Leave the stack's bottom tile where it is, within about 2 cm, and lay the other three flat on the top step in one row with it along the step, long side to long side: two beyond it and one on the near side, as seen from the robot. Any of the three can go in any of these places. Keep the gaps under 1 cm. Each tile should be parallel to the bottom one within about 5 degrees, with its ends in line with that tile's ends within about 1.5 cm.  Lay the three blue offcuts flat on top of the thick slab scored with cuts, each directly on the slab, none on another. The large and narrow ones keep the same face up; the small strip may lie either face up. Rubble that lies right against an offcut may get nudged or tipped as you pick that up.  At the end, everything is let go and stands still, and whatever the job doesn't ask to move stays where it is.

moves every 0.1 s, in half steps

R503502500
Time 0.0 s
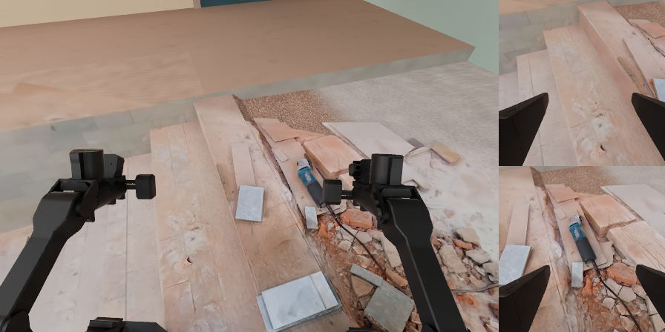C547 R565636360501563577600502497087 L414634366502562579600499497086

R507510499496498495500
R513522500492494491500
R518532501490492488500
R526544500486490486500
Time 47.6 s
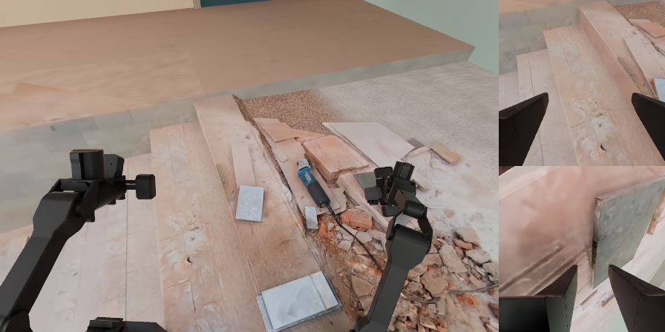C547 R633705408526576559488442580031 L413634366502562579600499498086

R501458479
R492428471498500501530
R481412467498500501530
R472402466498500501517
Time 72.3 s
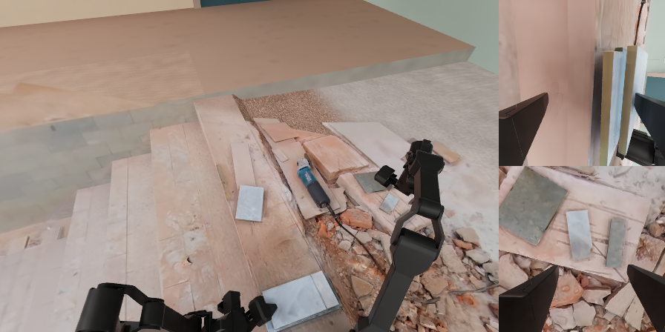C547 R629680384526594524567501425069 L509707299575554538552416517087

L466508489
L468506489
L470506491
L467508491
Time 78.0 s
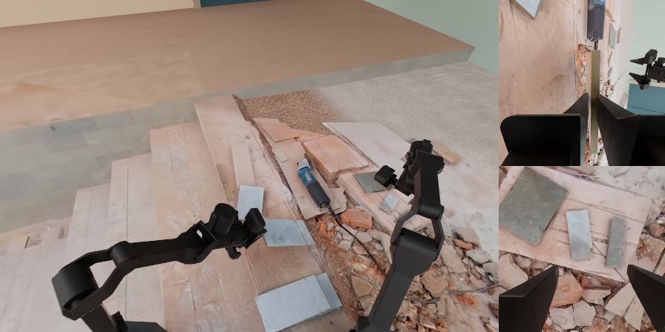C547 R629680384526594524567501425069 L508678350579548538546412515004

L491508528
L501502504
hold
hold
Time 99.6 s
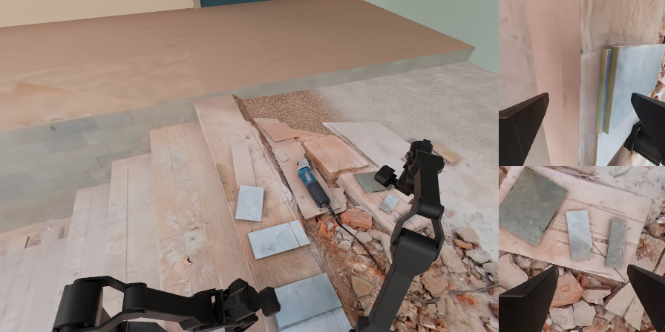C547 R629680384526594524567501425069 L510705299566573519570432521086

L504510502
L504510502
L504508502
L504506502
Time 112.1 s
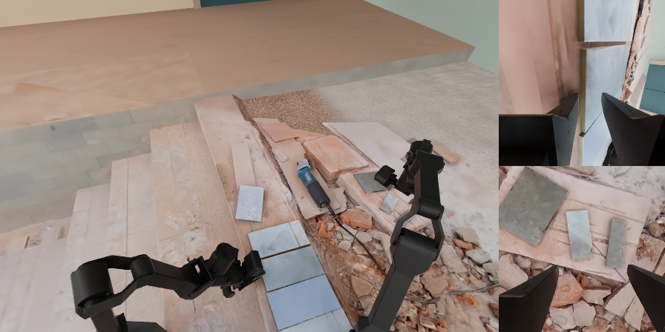C547 R629680384526594524567501425069 L506701324580556522554417516024

L475478492
L474458493
L452444488500500503526
L430440480500500503526
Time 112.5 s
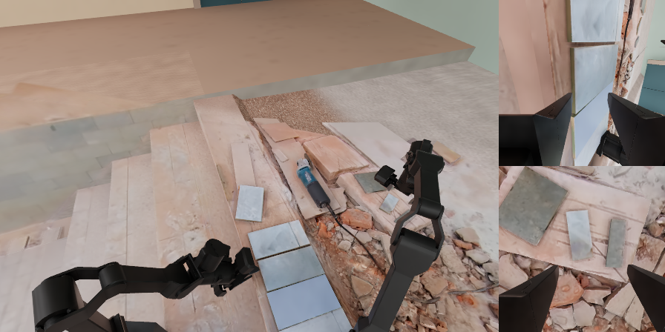C547 R629680384526594524567501425069 L498692323580556523554417516045

L417438477500500503540
L416436475498500501533
L448464483500500500524
L482492491
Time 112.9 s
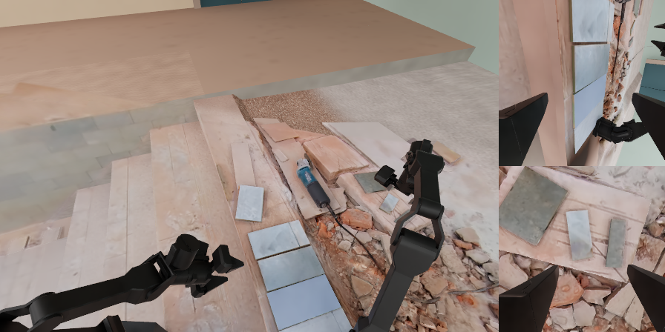C547 R629680384526594524567501425069 L486682319580556522554417516087

L499504498
hold
hold
hold
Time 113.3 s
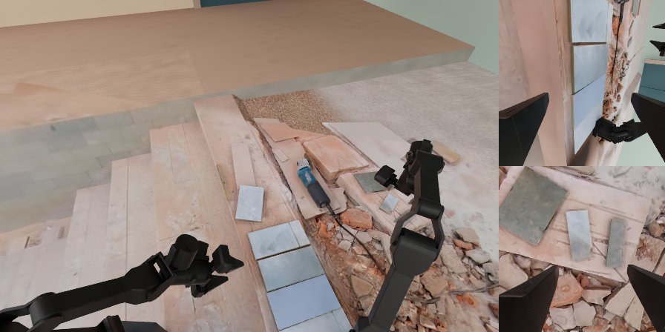C547 R629680384526594524567501425069 L486681319580556523554417516086

hold
hold
hold
hold
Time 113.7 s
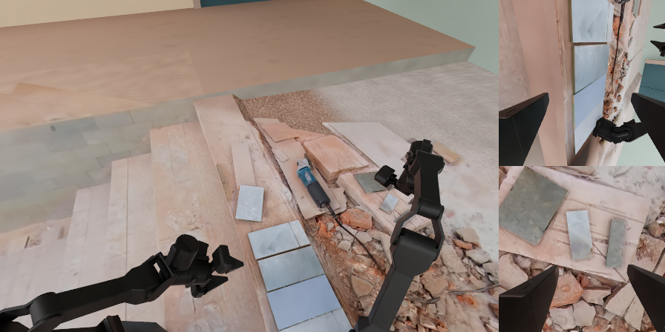C547 R629680384526594524567501425069 L486682319580556523554417516086

hold
hold
hold
hold
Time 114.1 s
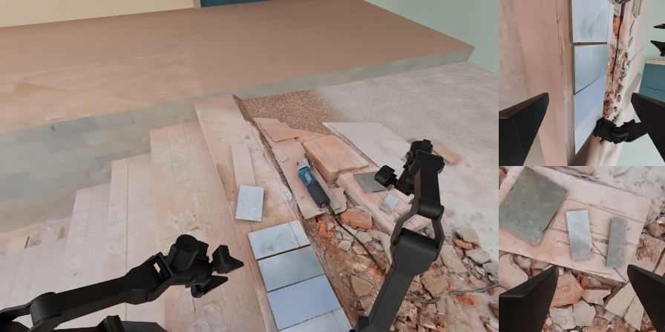C547 R629680384526594524567501425069 L486682319580556523554417516086

hold
hold
hold
hold
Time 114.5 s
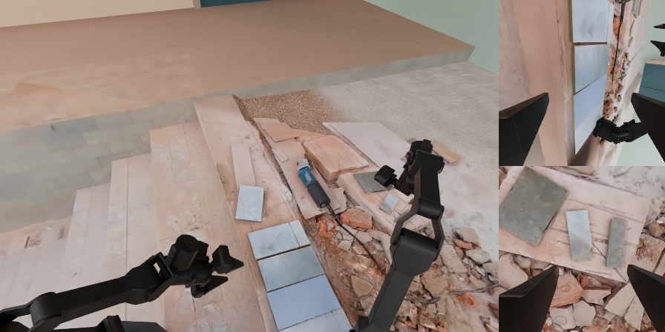C547 R629680384526594524567501425069 L486682319580556523554417516086

done
